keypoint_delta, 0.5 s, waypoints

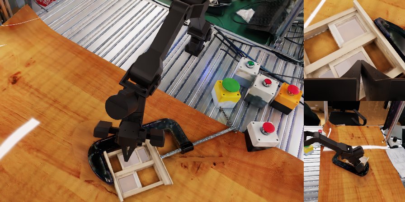R 11 665 299, -6 81 -59, -99 1 11, 0. Camera 691, 10 79 60, 99 -12 0

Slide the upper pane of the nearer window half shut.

R478501489501502503501503503
